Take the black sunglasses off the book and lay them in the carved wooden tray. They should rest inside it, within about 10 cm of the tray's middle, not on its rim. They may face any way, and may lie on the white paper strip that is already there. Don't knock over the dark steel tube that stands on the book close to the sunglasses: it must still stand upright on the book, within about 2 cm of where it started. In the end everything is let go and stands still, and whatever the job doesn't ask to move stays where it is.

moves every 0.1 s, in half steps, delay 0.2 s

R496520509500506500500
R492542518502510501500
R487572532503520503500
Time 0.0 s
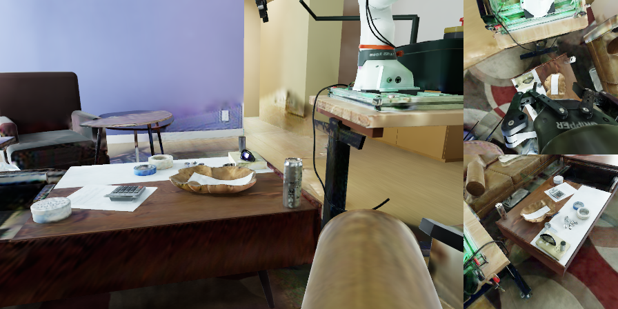C514 R532459574521597492478496402088e629353564

R483598543505530505500
R483620551505534505500
R482634555507538504500
R480640556507538504500
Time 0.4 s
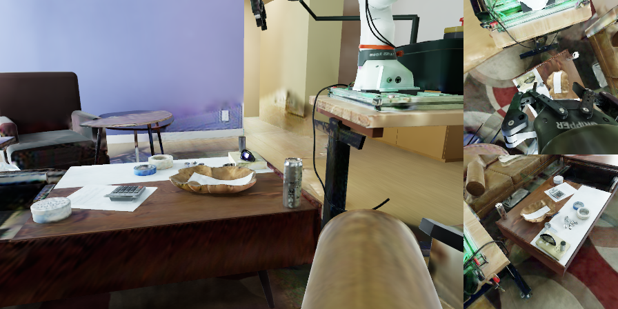C514 R529471580518598492467498406088e622353565

R478644554505538505500
R477644552505538505500
R477644552505540505500
R477644552505540505500
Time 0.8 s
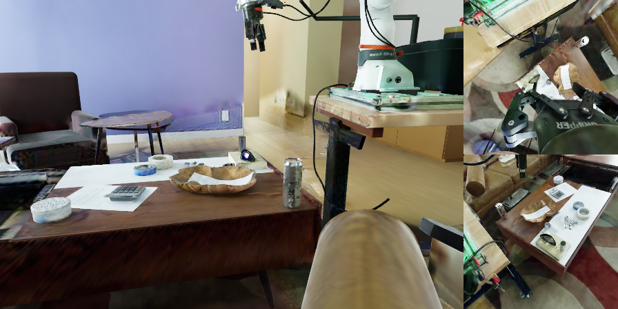C514 R526492588515599492452500412088e609356568

R477644551505540505500
R477646551505538505500
R475646551505538505500
R471646552505538505500
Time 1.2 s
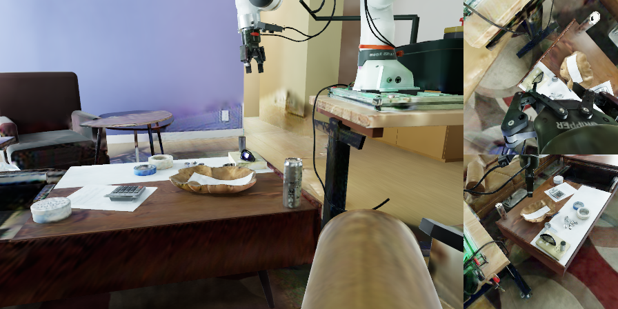C514 R525513595511599492437501422088e592363572

R469648552507538503500
R468650548507538504500
R467654545505538505500
R468656538505538505500
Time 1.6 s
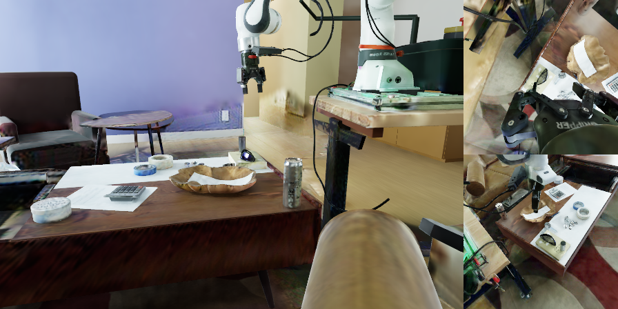C514 R522533603509599494425502434088e576375576

R470658538505540505500
R471658535506540507500
R470658531506540507500
R475650524506538507500
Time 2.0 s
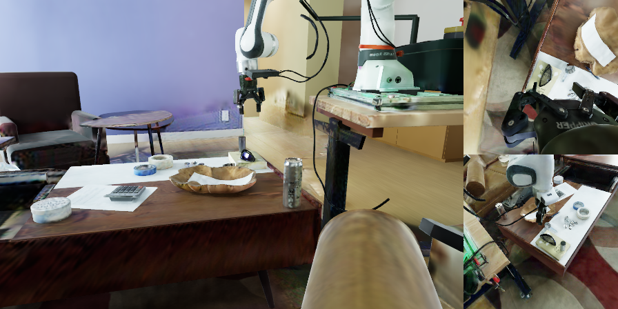C514 R520555608506600496414503449088e564391581

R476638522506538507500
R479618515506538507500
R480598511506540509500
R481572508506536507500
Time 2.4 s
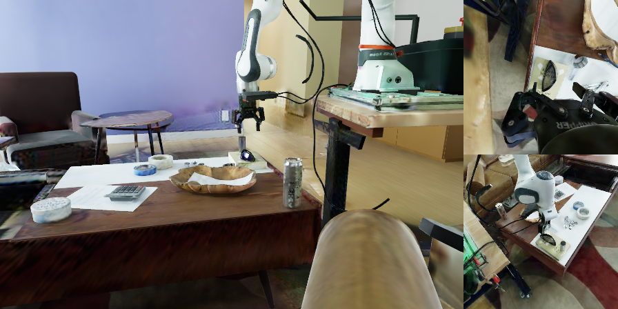C514 R519574610504600498407503464088e556407585

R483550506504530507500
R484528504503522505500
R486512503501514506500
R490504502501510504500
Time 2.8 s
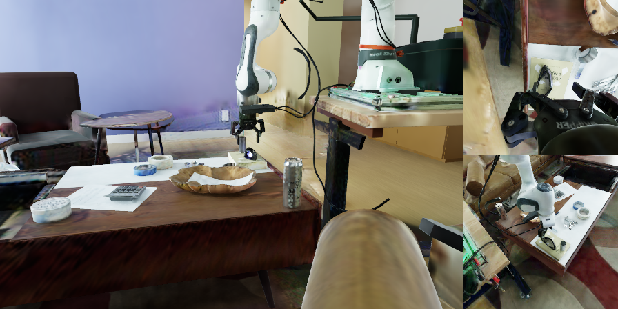C514 R518582611502600500403502476088e554416586

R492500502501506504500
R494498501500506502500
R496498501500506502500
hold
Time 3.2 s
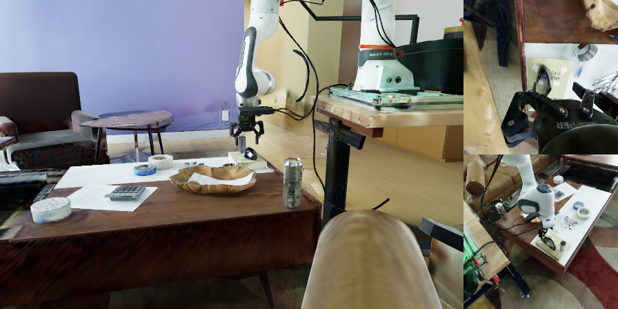C514 R517583611501600500403501477088e553417586

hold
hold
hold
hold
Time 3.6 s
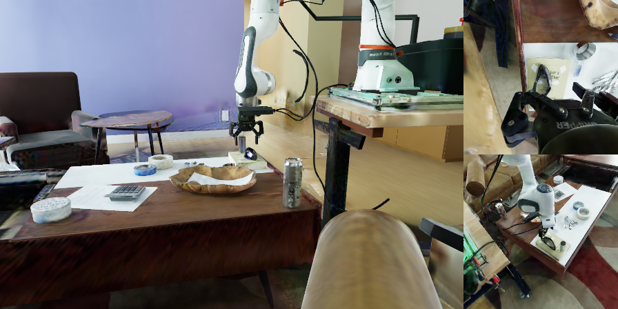C514 R517582611501600500402501479088e553417586

hold
R507512513500504500500
R512522524500508500500
R517542537500516500500
R517558545500522500500
R511564539500522502500
R504566528500520502500
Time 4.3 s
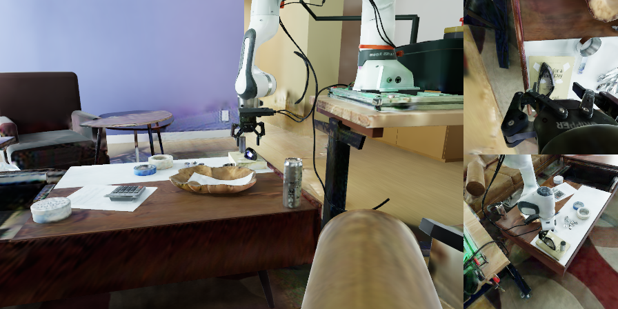C514 R520587616501600500401501487088e554421589

R497554515500512502500
R493540506500506502500
R490524502
R490512500
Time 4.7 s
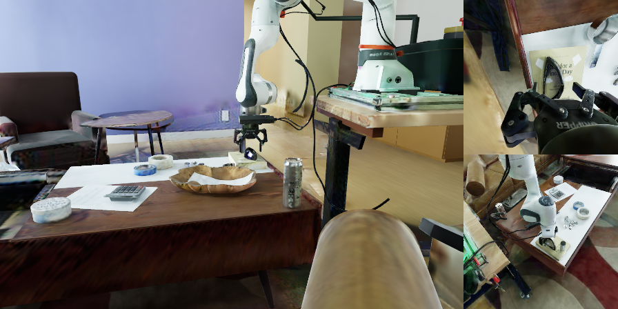C514 R522594619501600500400500494088e554428592

R490504500
R492502502
R494500501500500500460
R498502500500500498460
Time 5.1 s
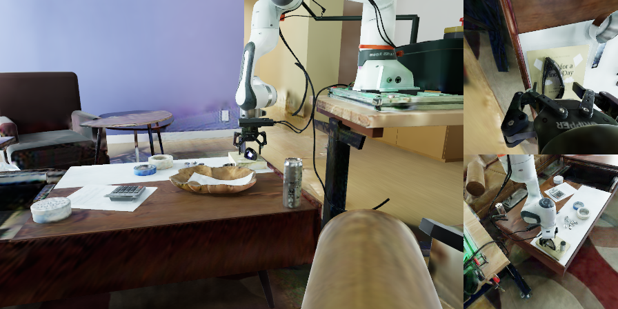C514 R520595619500600500400500494086e554429592

R500502500500500498460
R502502500500500498460
R502502500500500498460
R502500500500498498460
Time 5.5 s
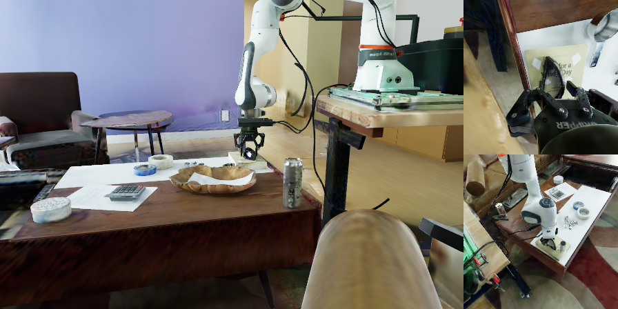C514 R520595619499600500400500494056e554430592

R502500500500498498460
R502500500500498498460
hold
hold
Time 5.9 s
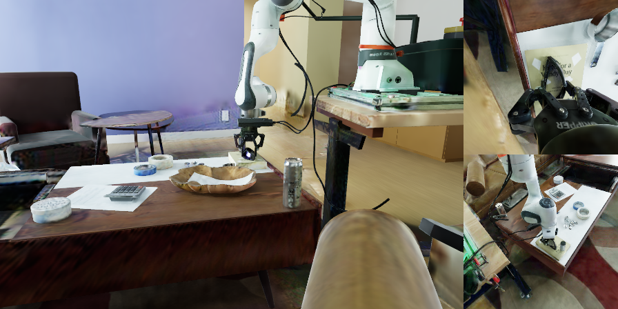C514 R520595619500600500400500494056e554430592

hold
hold
R501478498
R501458496
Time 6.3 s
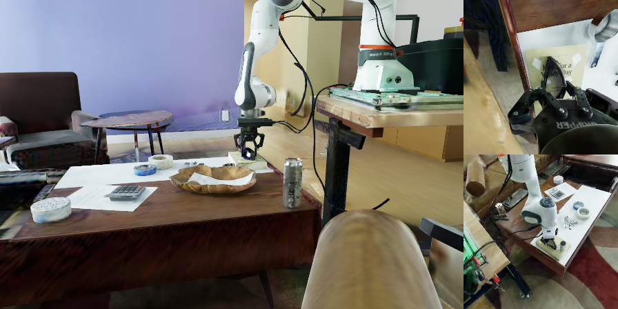C514 R520595619500600500400500494056e554429591

R500432492
R501408485
R502404483
R506406480
R512428483
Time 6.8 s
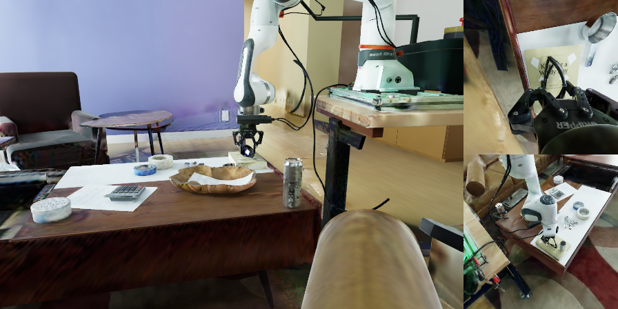C514 R518589619500600501400500493056e554425590

R517450486
R519466492
R517476494
R514478497
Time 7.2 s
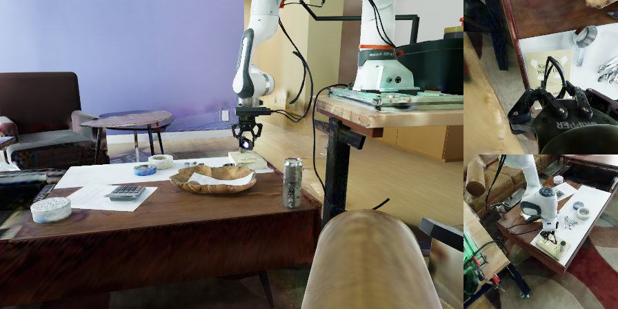C514 R518583617500600500400500493056e554418588

R510480498
R503482497
R500488498
R498496500
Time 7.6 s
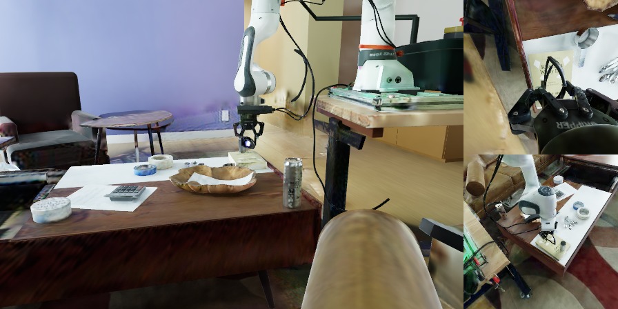C514 R520581617501600500400501494056e554416588

hold
R498506500
R498506500
R498506500
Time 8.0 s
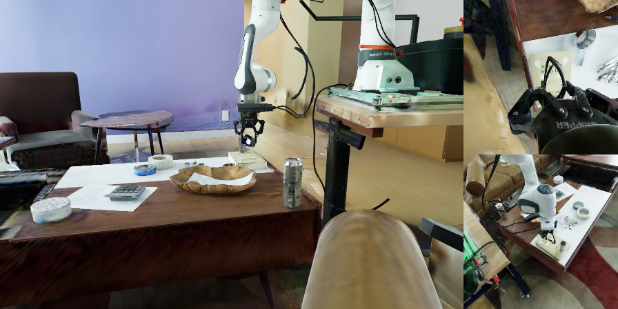C514 R520580617501600500400501494056e555414588

R498506500
R498506500
R498506500
R498506500
R498506500
R498506500
R496504501
R494504501
R494502501
R494502501
R496502501
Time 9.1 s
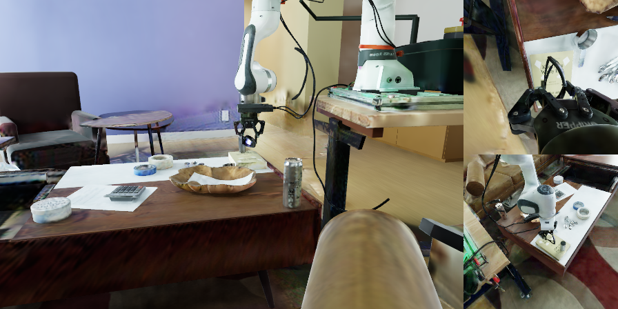C514 R520580617501600500400501494056e555415588

hold
hold
hold
hold
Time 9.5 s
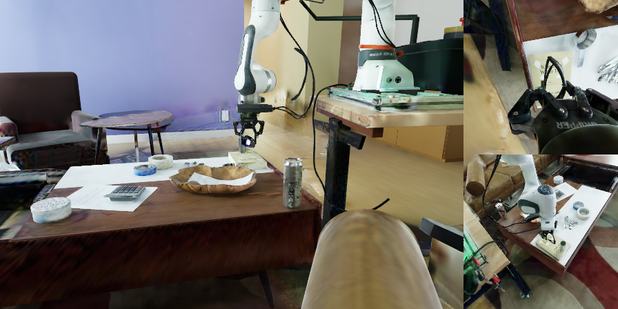C514 R519580616501600500400500494056e554415587

hold
R491494478
R481488453
R467484419
R458478397
R451476378
R450474370
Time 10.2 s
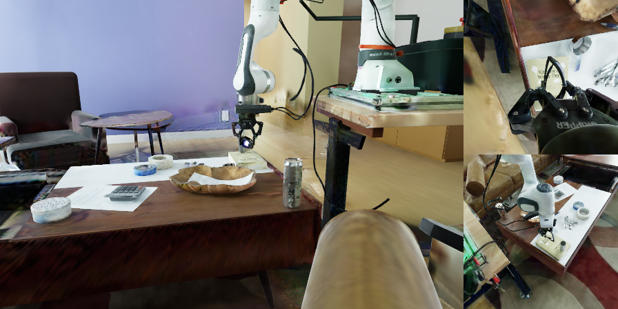C514 R515580605500600499400500494056e553415580

R450476370
R452478373
R453484377
R453490377
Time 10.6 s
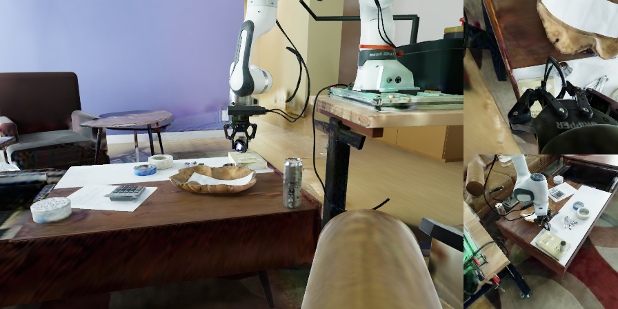C514 R507579587498600500400498493056e551415567

R454500379
R452510380
R452528382
R453542384
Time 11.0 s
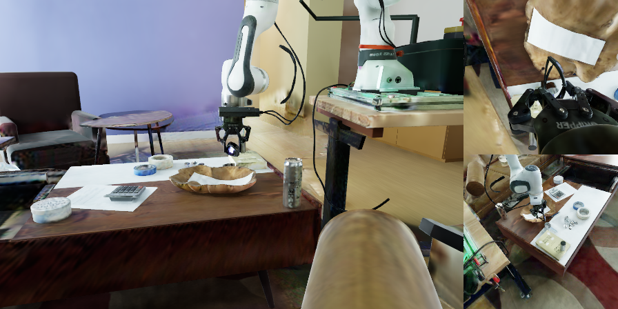C514 R498578564498600499400498493056e551417551

R456558397
R459570411
R465578438
R472580457
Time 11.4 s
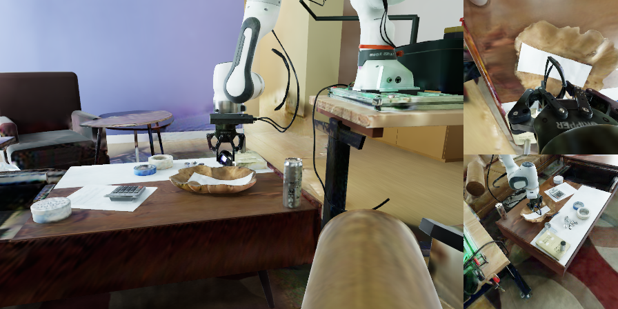C514 R493584547499600499400499494056e552423541

R479574480
R484566493
R488548501
R491532504
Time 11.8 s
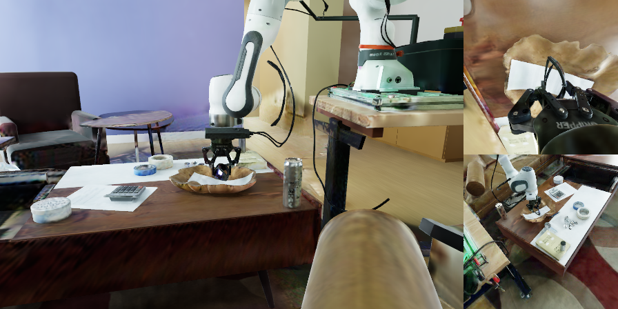C514 R490594541499600499400498494056e552434536

R493516504
R495506503
hold
hold
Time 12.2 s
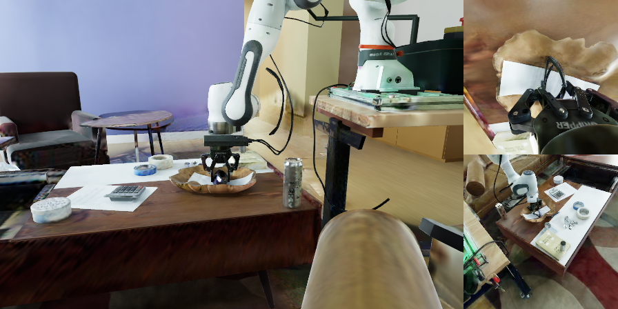C514 R489598541498600499400498494056e552439536

R503500503
R505502503
R505500503
R503500503
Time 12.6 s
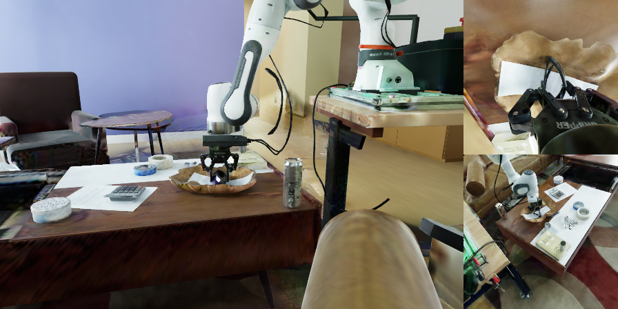C514 R489598541499600499400499494056e553439536

R503500503
hold
hold
hold
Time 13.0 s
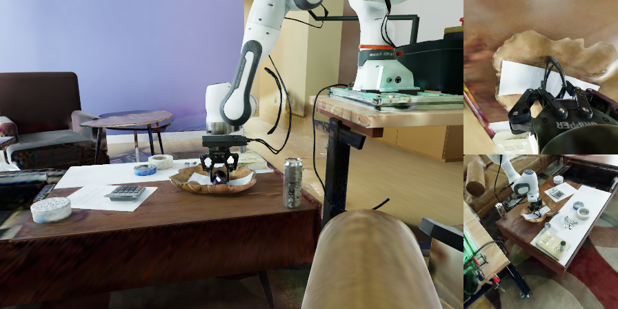C514 R489598541500600500400500494056e553440535

R502500501500500500532
R502500501500500500532
R502482501500500500532
R500464500500500500523
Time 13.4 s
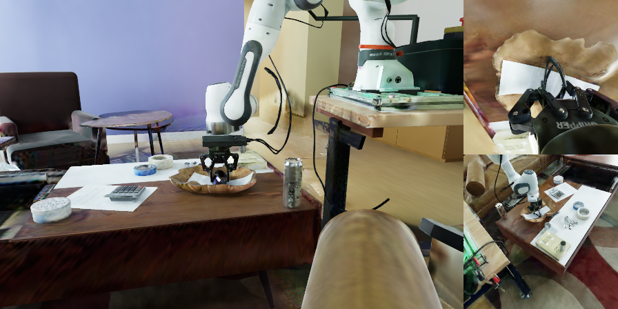C514 R489598541500600500400500494064e553440535

R500432500500500500514
R503402497
R509372496
R515354494
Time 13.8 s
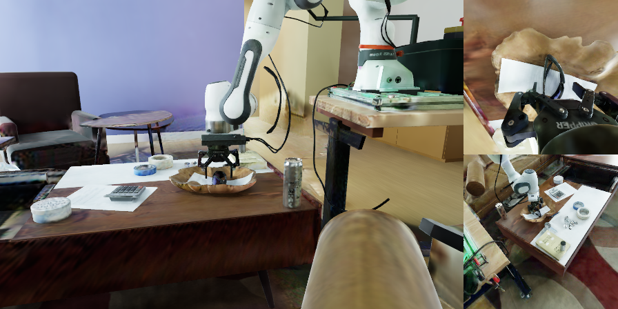C514 R487595542499600501400499494088e553436535

R523358495
R528370496
R532408497
R533440499
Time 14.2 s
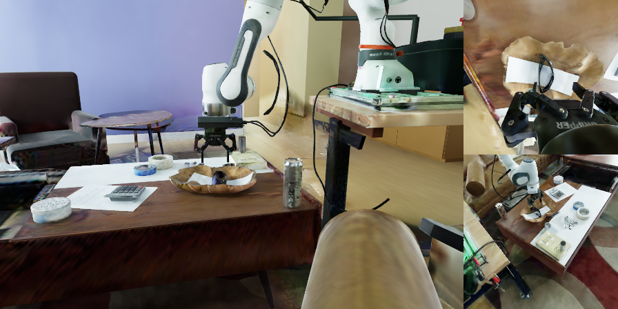C514 R485578542499600501400499494088e554424534

R531466499
R527480500
R520484497
R514482497
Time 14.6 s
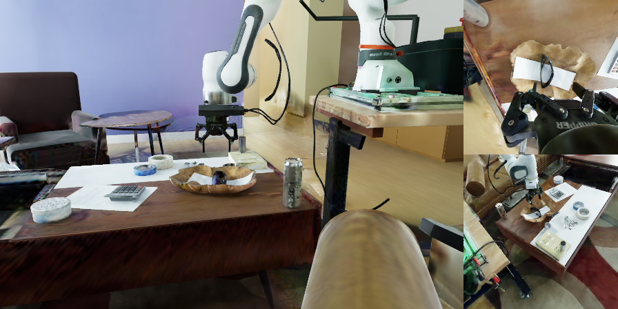C514 R488573542500600501400500495088e555416533

R509482496
R505484497
R501490498
R500496498
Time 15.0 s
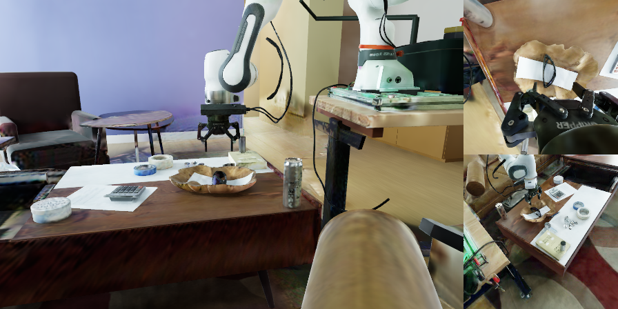C514 R489571542501600501400501494088e556415533

hold
R500504500
R498506499
R498506499
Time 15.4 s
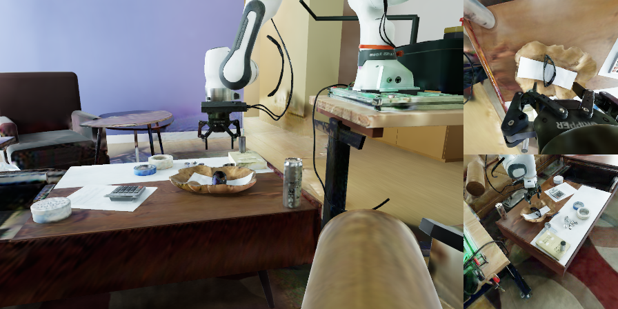C514 R489570542501600501400501494088e556413533

R496504499
R496504499
R496504499
R496504499
R496504499
R496504501
R496504501
R496504501
R496504501
R496504501
R496504501
R496504501
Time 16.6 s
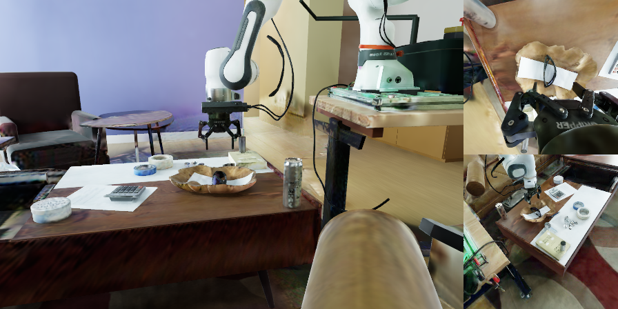C514 R489570541501600500400501494088e556413533

R496502499
hold
hold
hold
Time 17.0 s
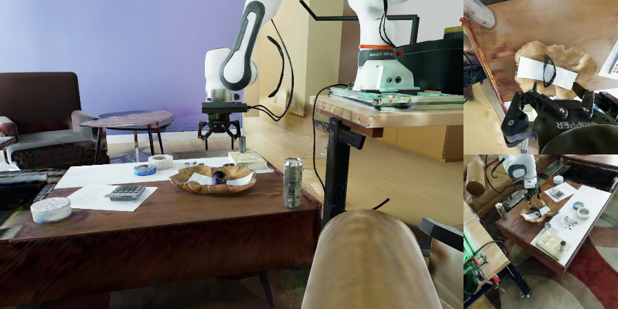C514 R489571542500600500400500494088e556414533

hold
hold
hold
hold
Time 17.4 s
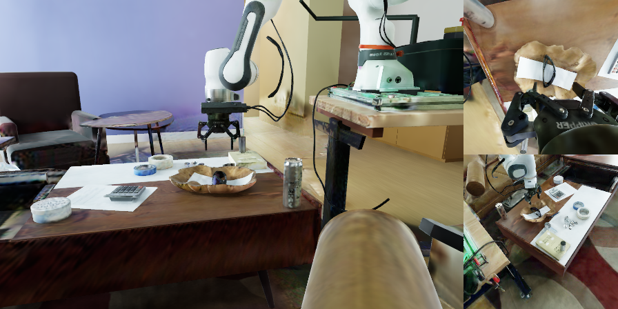C514 R489571541500600500400500494088e556414533

hold
hold
hold
hold
